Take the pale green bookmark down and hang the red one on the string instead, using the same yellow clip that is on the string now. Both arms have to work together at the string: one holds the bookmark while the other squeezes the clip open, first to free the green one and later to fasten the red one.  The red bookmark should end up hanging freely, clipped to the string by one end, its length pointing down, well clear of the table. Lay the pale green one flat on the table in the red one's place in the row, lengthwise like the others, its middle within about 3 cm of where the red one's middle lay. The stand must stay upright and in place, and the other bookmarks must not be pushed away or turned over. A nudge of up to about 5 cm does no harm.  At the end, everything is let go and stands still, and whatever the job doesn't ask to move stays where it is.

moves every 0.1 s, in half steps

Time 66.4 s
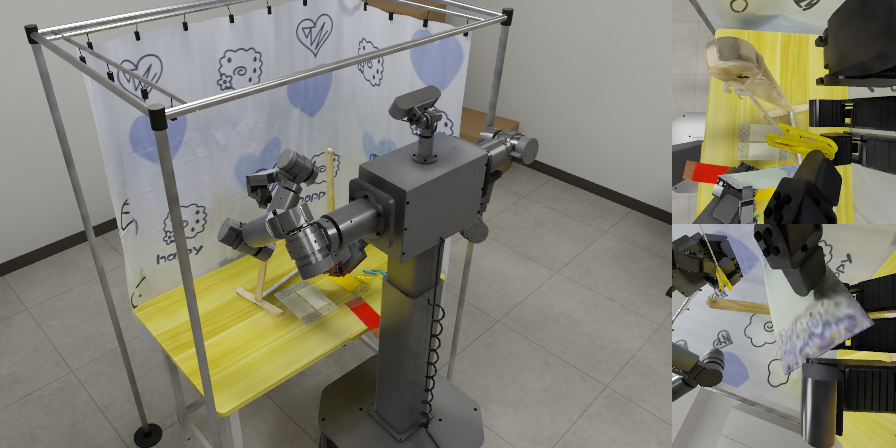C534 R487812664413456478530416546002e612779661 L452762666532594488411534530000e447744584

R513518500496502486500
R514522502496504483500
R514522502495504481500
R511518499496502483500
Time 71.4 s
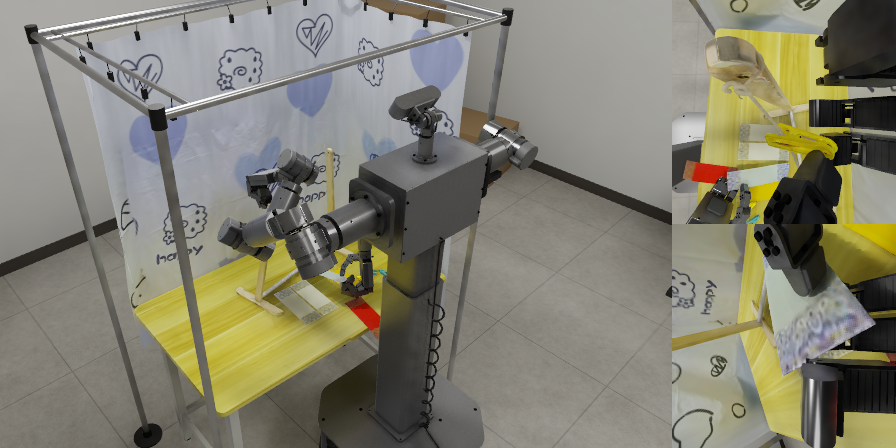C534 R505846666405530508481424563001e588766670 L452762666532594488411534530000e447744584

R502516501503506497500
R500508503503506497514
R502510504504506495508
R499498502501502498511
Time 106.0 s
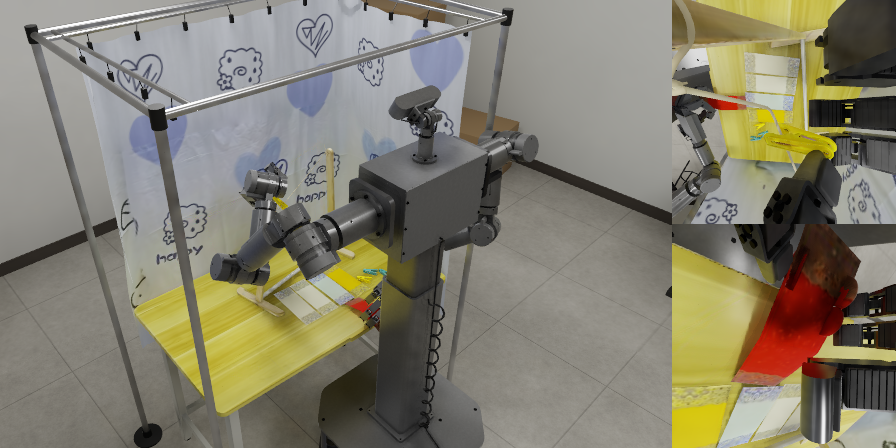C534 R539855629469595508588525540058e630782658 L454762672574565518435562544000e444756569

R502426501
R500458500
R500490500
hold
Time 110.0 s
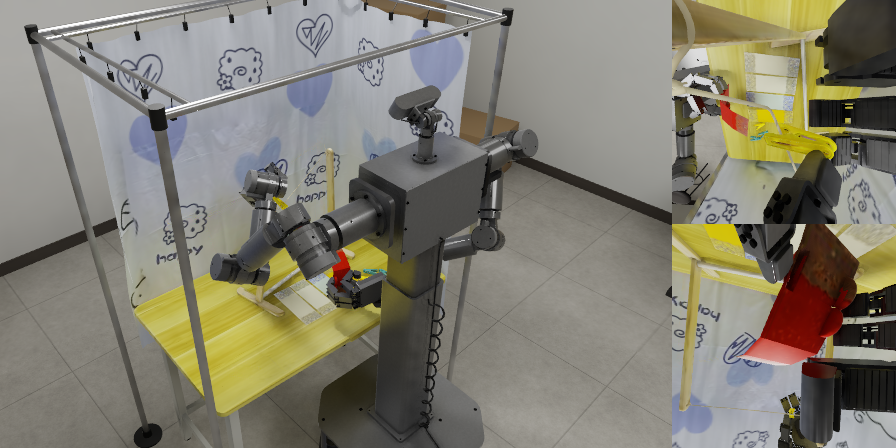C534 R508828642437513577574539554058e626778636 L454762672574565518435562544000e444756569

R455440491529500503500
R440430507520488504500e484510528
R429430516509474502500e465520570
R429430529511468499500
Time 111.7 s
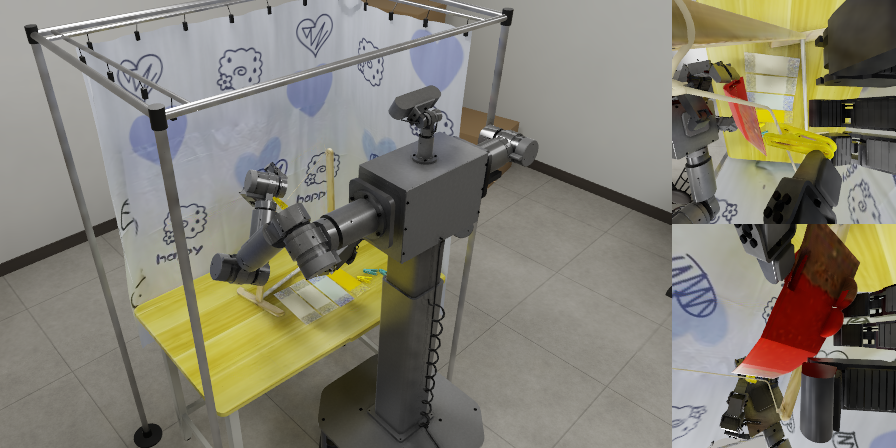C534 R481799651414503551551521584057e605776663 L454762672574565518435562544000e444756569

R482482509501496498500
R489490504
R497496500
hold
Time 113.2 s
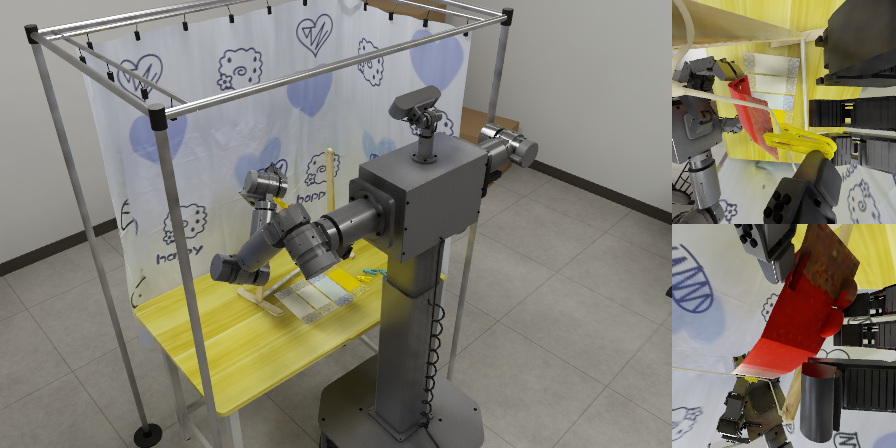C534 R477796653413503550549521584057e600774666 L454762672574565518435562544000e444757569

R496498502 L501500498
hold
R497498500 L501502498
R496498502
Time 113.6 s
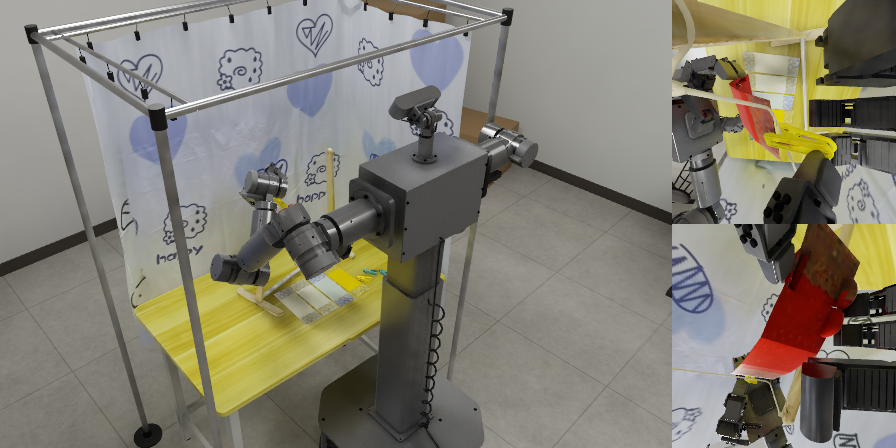C534 R476796653413503550549520585057e600773668 L454762672574564519435562544000e444757569

R497498503
R497496503
R496496502
R496498502 L503502500
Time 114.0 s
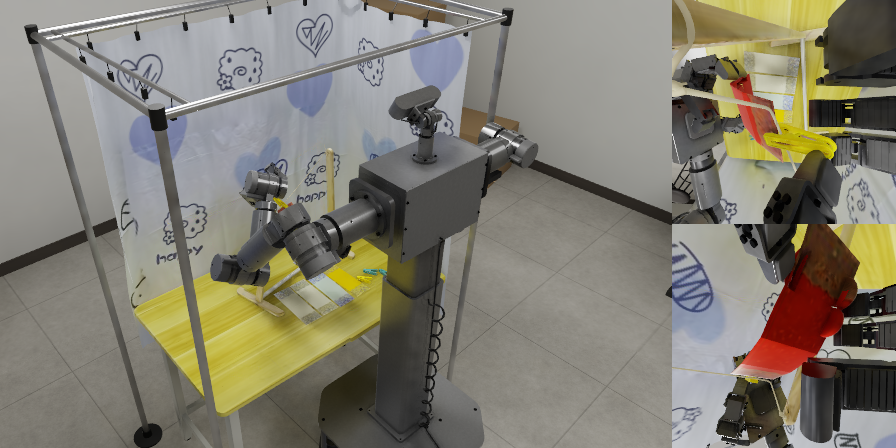C534 R476796654413503550549520585057e599773668 L455762672574564519435562544000e444757569

hold
Re501500511
Re501500511
hold
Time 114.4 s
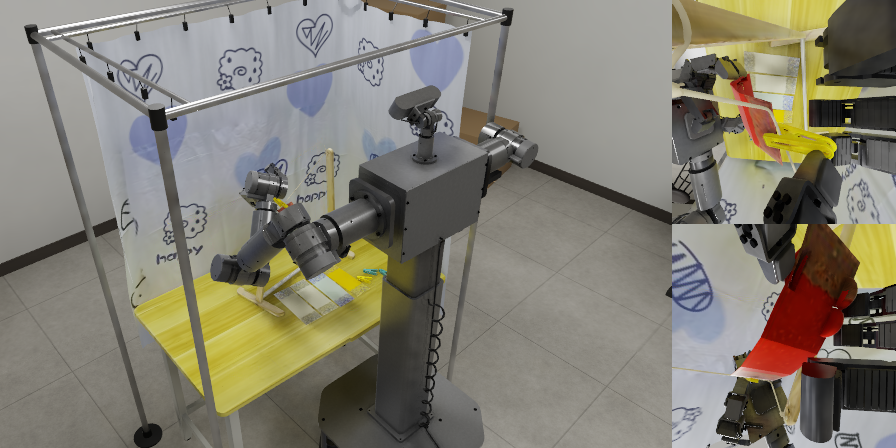C534 R475795654413503550549520585057e599773669 L455762672574564519435562543000e444757569

hold
hold
hold
L497498497500500500514
L497498495500500500509
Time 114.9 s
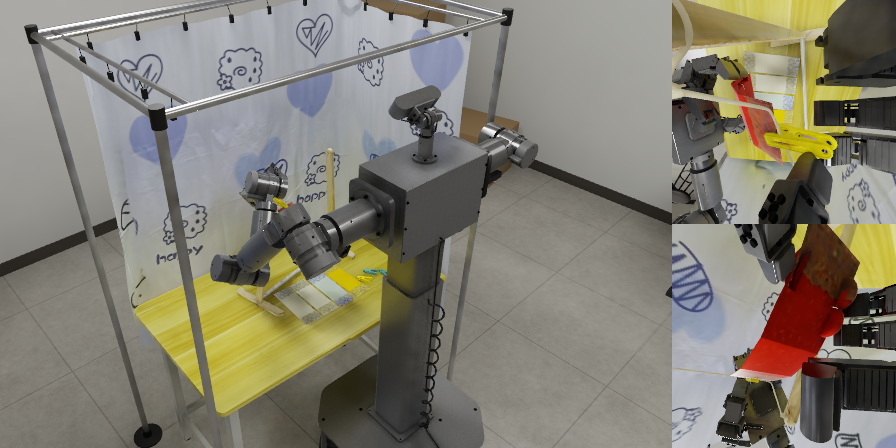C534 R475795654413503550549520585057e599773669 L455762672574564519435562544002e444757569

L497500495500500500506
L497500497
L498500499
L498500496500500500509
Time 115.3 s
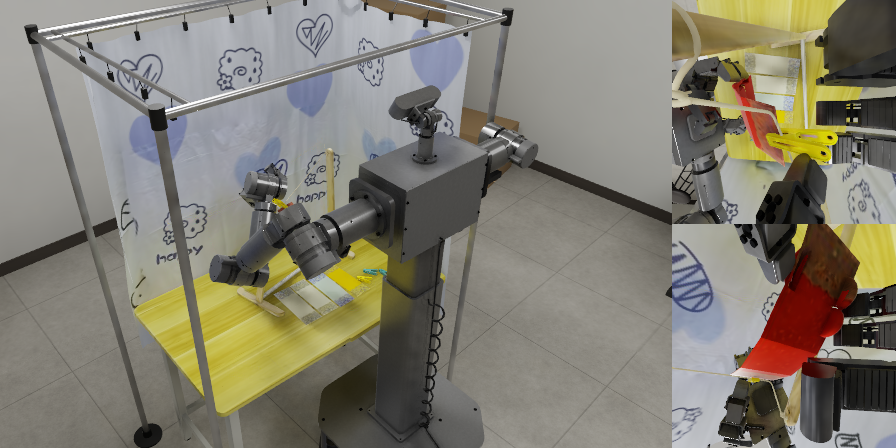C534 R475795654413503550549520585057e599773670 L454762671574564519435562544008e443757568

L497500495500500500509
L498502496498500499505
L498500496
L497500495
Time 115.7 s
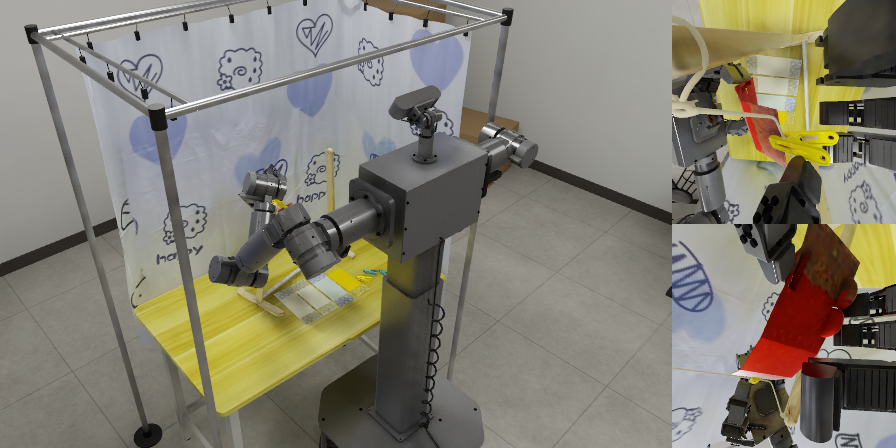C534 R475795654413503550549521584057e599773670 L454763670575564518435563544016e443757567

hold
L498500499500500500512
L497500497500500500512
L498500496500498500505
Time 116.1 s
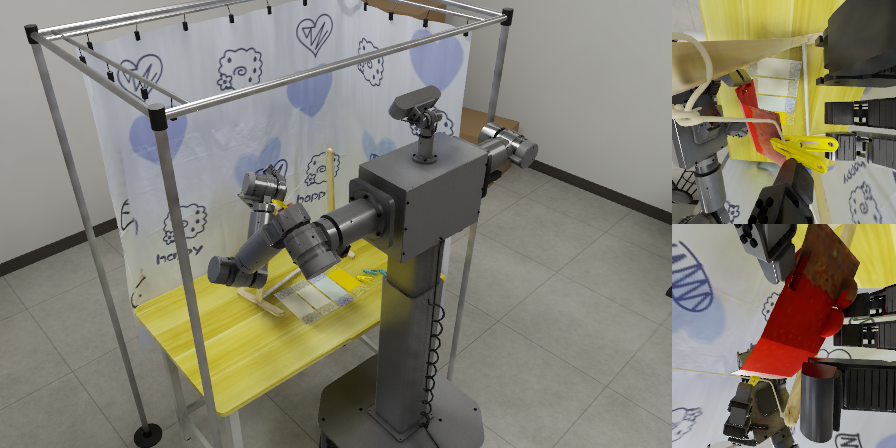C534 R475795654413503550549521584057e599773670 L454763669574564518435563543026e442757567

L498500496
hold
hold
hold
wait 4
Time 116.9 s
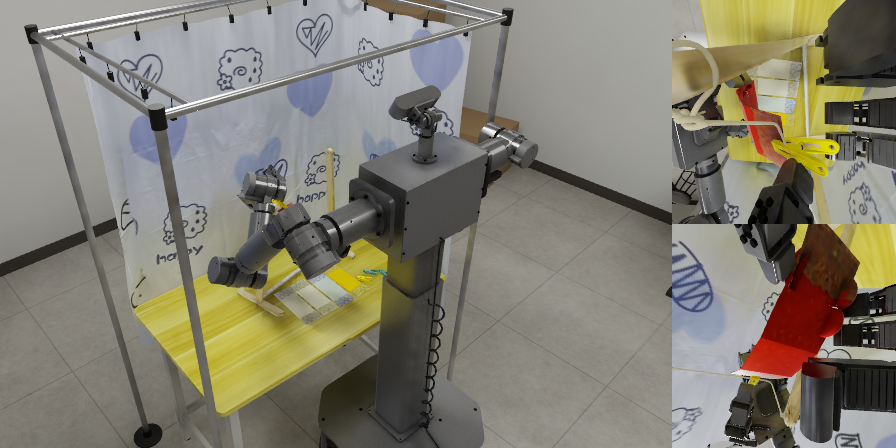C534 R475795654413503550549521584057e599773670 L453763669574565518435563543026e442757566

L497498500500500500527
L494496500500500500527
L487490502500500500525
L483482504500502500515
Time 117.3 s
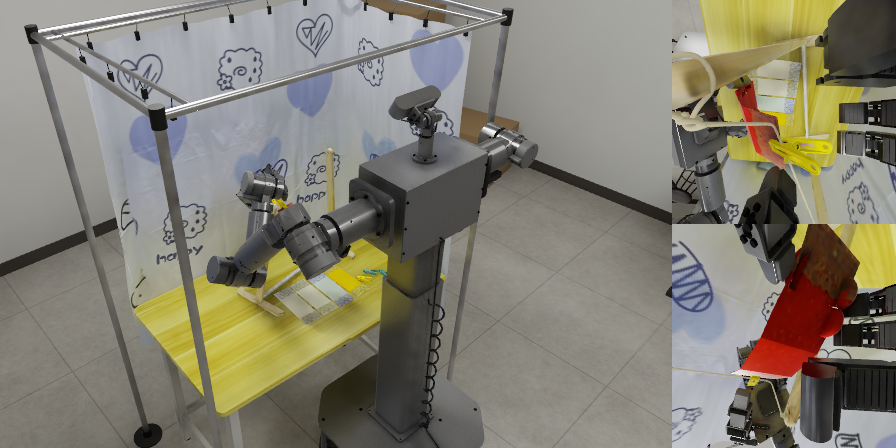C534 R475795654413503550549521584057e599773670 L452761669574564518435563543061e441756567

L486484504502500501507
L483486504
L481484505
L479480506
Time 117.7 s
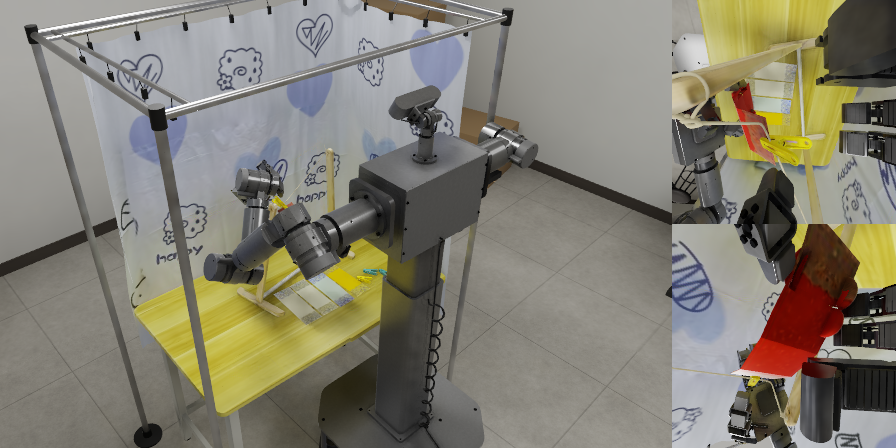C534 R475795654413503550549520584057e599773670 L448758670574565518435562543064e439754567

L479480506
L481482505
R500500500500500500540 L481482505
R500500500500500500540 L481480505
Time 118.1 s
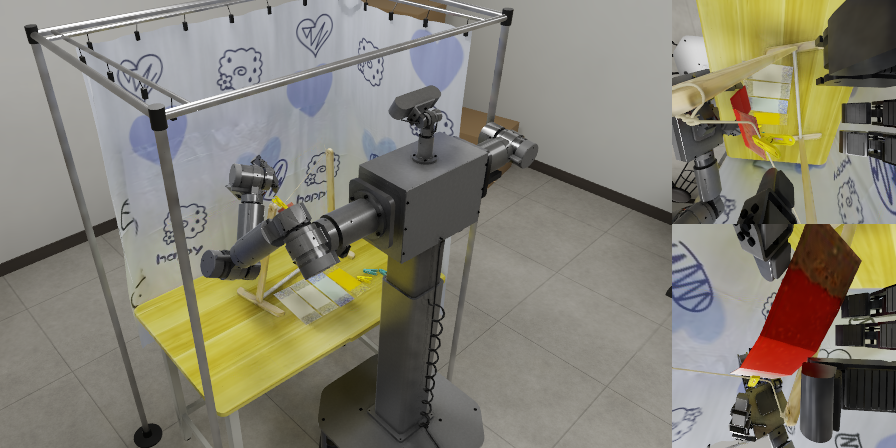C534 R475795654413503550549520584071e599773670 L444754671574565518435562543064e437751569

R500500500500500500540 L479480506
R500500500500500500524 L479480506
R500498500500500500511 L479480506
L481480505
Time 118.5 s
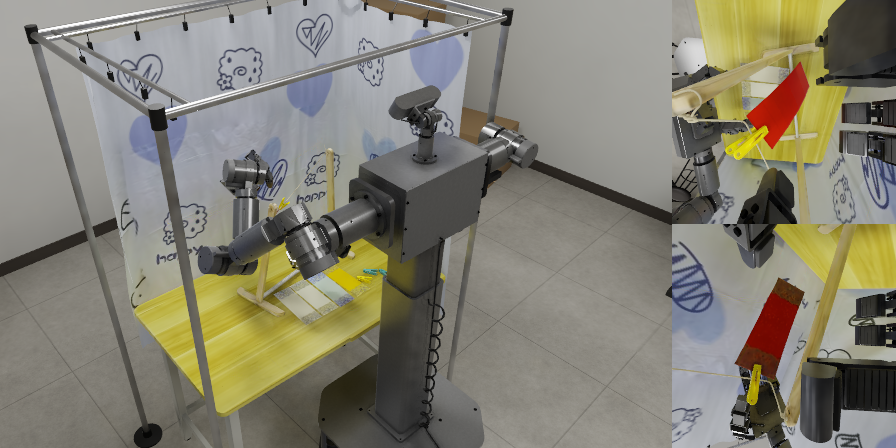C534 R475795654413503550549521584102e599773670 L439751672574565518435562543064e435748570

L487486502
Re501500511 L486486504
Re501500511 L482482506
L486488504
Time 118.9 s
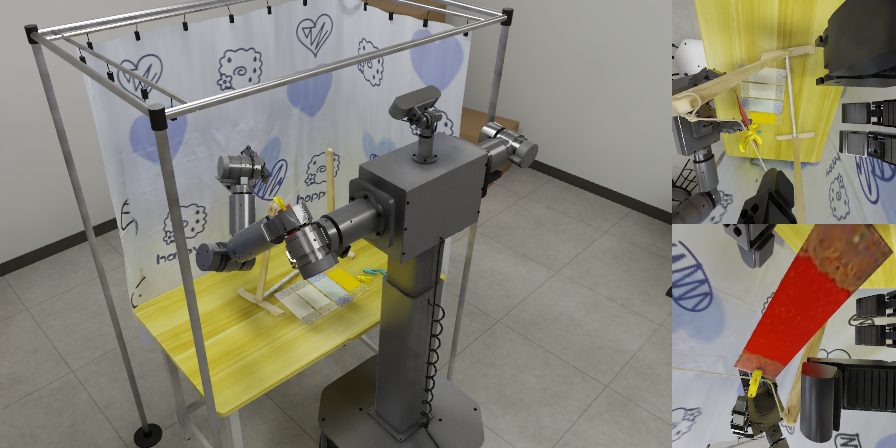C534 R475795654413503550549520585102e599773671 L436747673574565519435562543064e434746571

L496496502
hold
R508504491
R516508484
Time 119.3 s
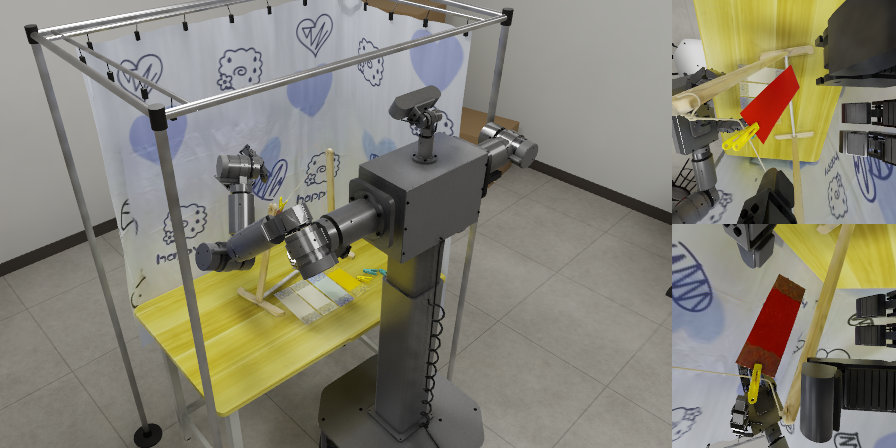C534 R476796652413503550549521585102e600774670 L436747673574565519435562543064e434745571

R513508488
R513506488
R517506483
R520508480
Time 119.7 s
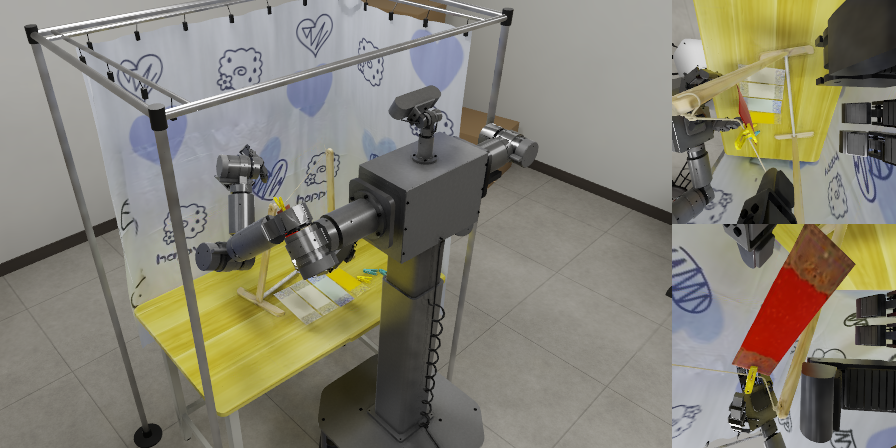C534 R480797649413503550549520585102e604776668 L436747673574565519435562543064e434745571

R518508481
R517508483
R517508483
R512506486
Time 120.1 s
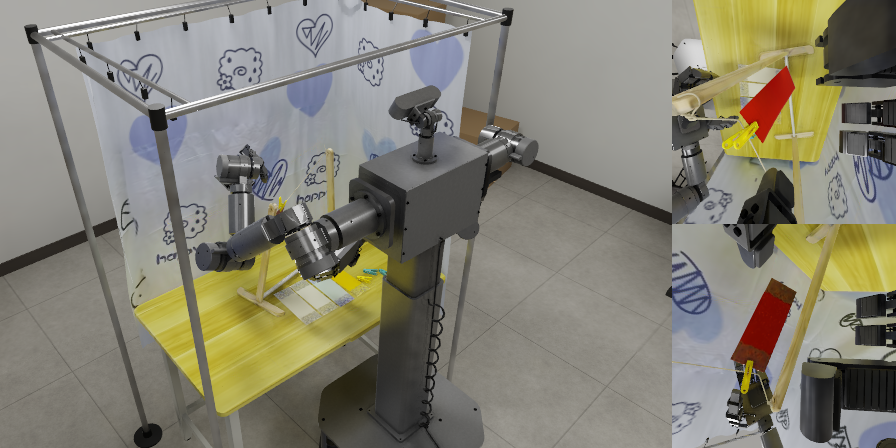C534 R483799646413504550549520585102e608778665 L436747673574565519435562543064e434745571

R509504489
R512504489
R512506489
R509504489
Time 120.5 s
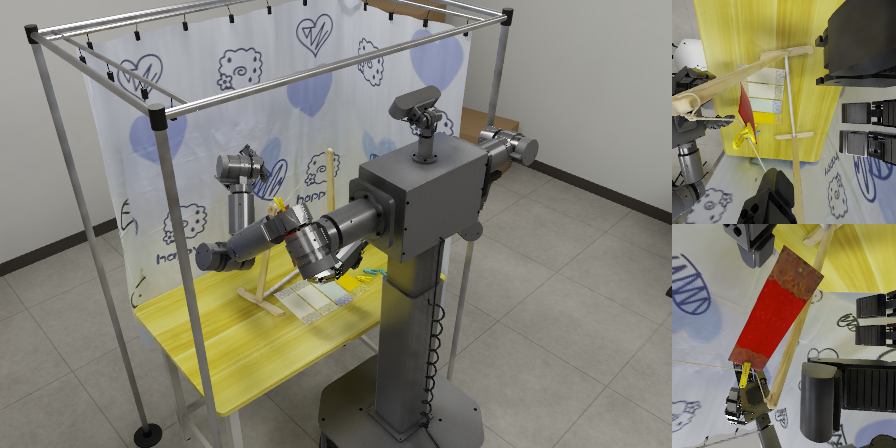C534 R485800643413503550549520585102e610779663 L436747673574565519435562543064e434745571

R509504489
R509504492
R508504494
R506502492
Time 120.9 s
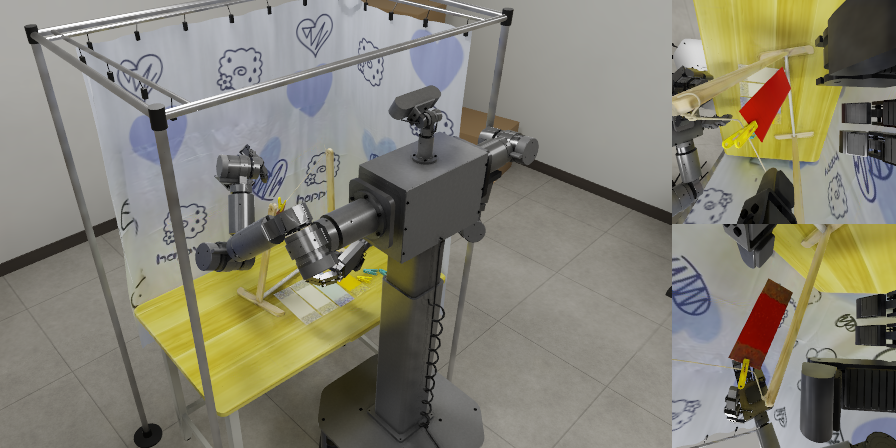C534 R487800642413503550549520585102e612779662 L436747673574565519435562543064e434745571

R505502494
R505502494
R505502494
R505502494
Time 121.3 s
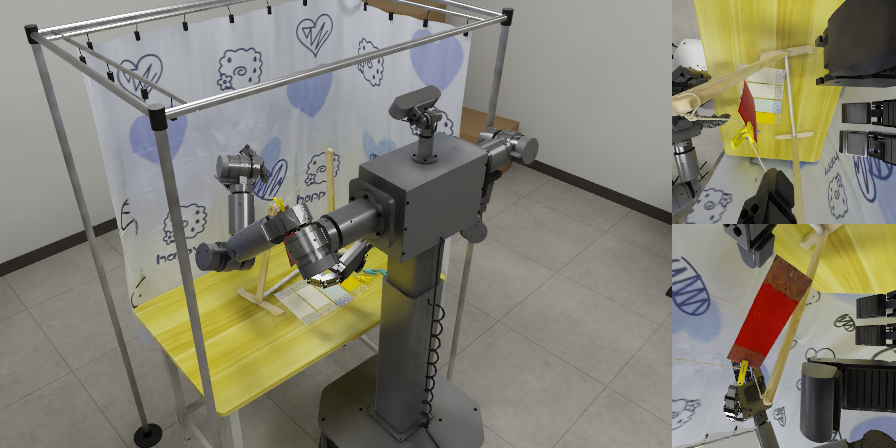C534 R488801641413503550549520585102e613780661 L436747673574565519435562543064e434745571

R504502495
R503500497
R503500497
R504502495
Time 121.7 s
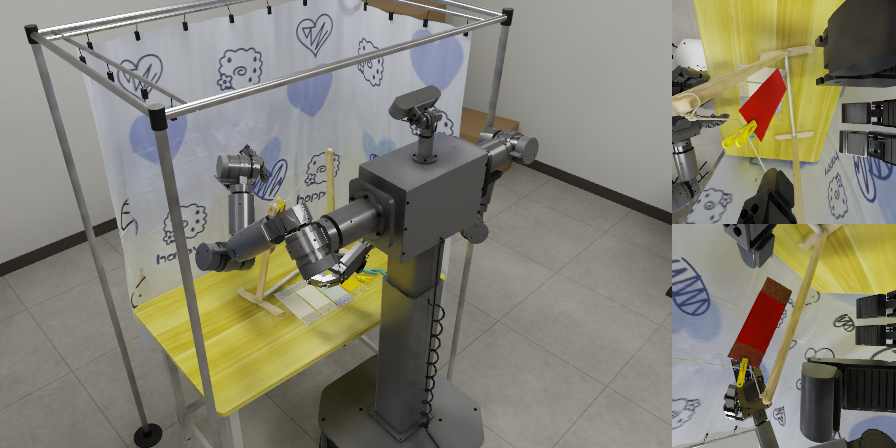C534 R489801640413504550549520585102e613780661 L436747673574565519435562543064e434745571

R504502495
R504500495
R503500497
R503502497
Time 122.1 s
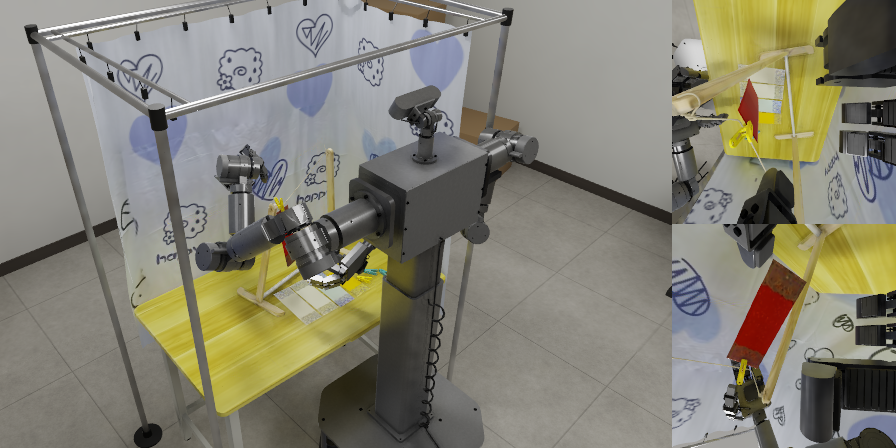C534 R489801639413504550549520585102e614780660 L436747673574565519435562543064e434745571

R503502497
R504500495
R504500495e503500487
Re500500487
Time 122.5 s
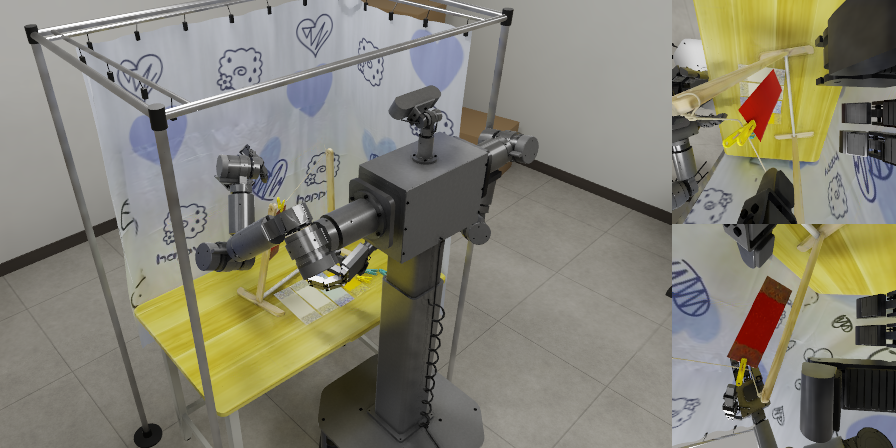C534 R490802639413504550550520585102e615780659 L436747673574565519435562543064e434745571

hold
hold
hold
hold
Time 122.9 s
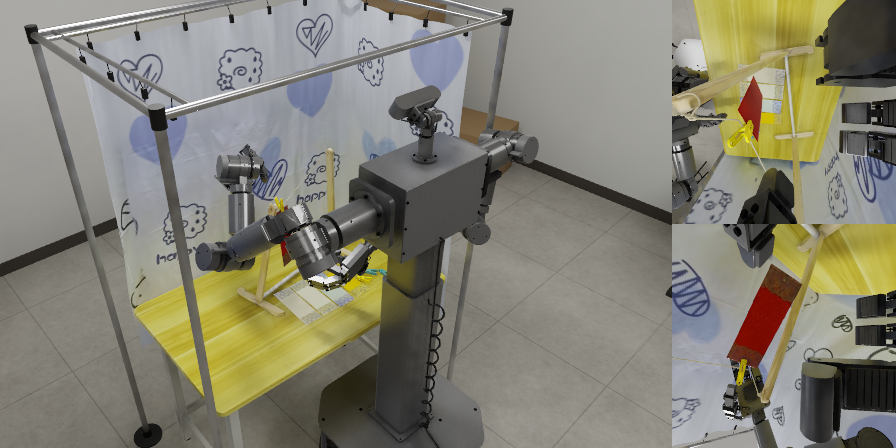C534 R490802638413504550550520584102e615780658 L436747673574565519435562543064e434745571

hold
hold
hold
hold
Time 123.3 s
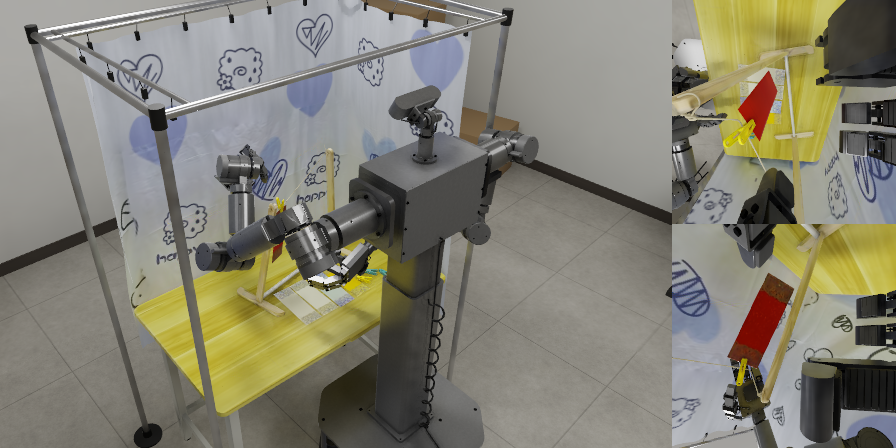C534 R490802638413504550550520584102e615780658 L436747673574565519435562543064e434745571

hold
hold
hold
hold
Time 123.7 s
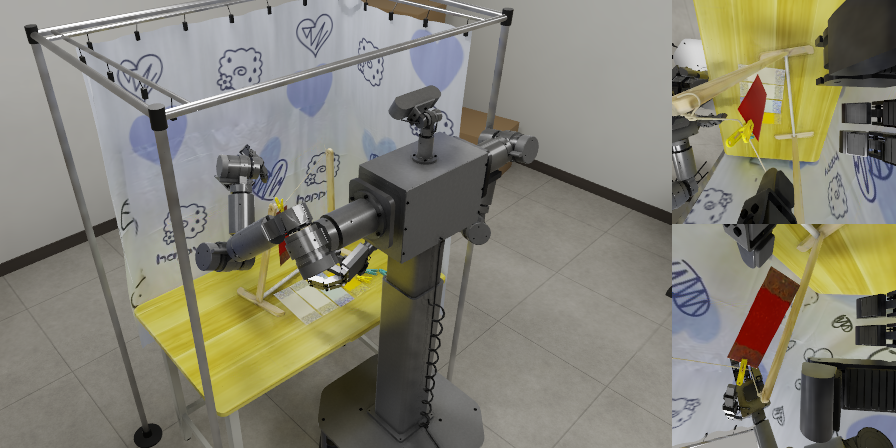C534 R490802638413504550550520584102e615780658 L436747673574565519435562543064e434745571

hold
hold
hold
hold
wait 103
done
